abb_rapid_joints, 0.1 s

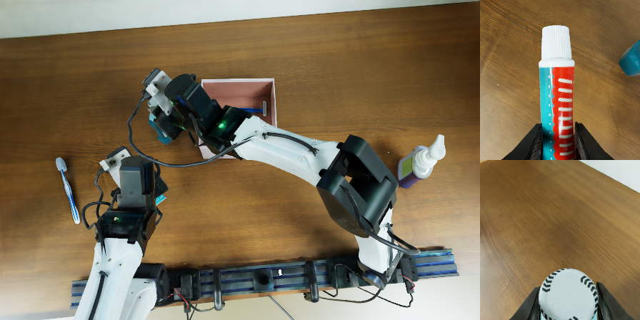R joints 50 118 90 -2 0 0, 387 211 178, 55 67 -50, 77 -64 0, 34. L joints -7 49 25 -27 -19 -32, 249 271 101, 62 25 -75, 49 -86 11, 20. Camera -3 45 865, 33 -1 -94, -8 -100 -1
T_ROB_R: MoveAbsJ [49.9,117.8,89.6,-2.3,-0.5,0.3], vmax, fine, tool0;
T_ROB_R: g_MoveTo 34.4;
T_ROB_L: MoveAbsJ [-7.4,49.4,24.8,-27.3,-19.1,-32.2], vmax, fine, tool0;
T_ROB_L: g_MoveTo 20.4;

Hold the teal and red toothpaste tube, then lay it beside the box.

T_ROB_R: MoveAbsJ [49.9,118.5,88.9,-2.3,-0.3,0.5], vmax, fine, tool0;
T_ROB_R: g_MoveTo 28.3;
T_ROB_L: g_MoveTo 13.4;
